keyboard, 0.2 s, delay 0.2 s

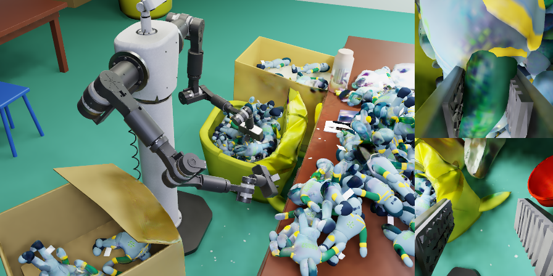R 304 1277 1506, 49 59 64, 37 53 -76, 46. L 255 1382 2000, 17 91 39, -78 -12 61, 24. Camera 1767, 0 56 83, 100 0 0

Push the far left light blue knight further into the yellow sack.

R> x2 L> d2 r1 x24
